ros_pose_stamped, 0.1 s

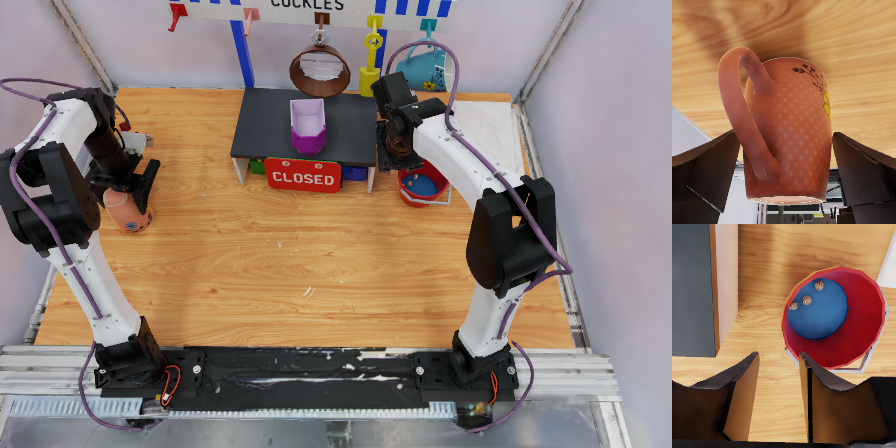R 405 -185 124, 46 -9 -88, 4 -99 12, 35. L 341 418 61, -11 2 -99, -17 -99 0, 84. Camera -112 -39 855, 46 -1 -89, 0 -100 2
right_pose: {position: {x: 0.4049, y: -0.1850, z: 0.1237}, orientation: {x: 0.969, y: 0.033, z: 0.238, w: 0.056}}
right_gripper: {position: 0.0354}
left_pose: {position: {x: 0.3413, y: 0.4180, z: 0.0606}, orientation: {x: -0.995, y: 0.083, z: 0.055, w: 0.006}}
left_gripper: {position: 0.0844}

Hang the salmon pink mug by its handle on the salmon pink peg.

right_pose: {position: {x: 0.4008, y: -0.1916, z: 0.1042}, orientation: {x: 0.975, y: 0.044, z: 0.205, w: 0.071}}
right_gripper: {position: 0.0365}
left_gripper: {position: 0.0850}
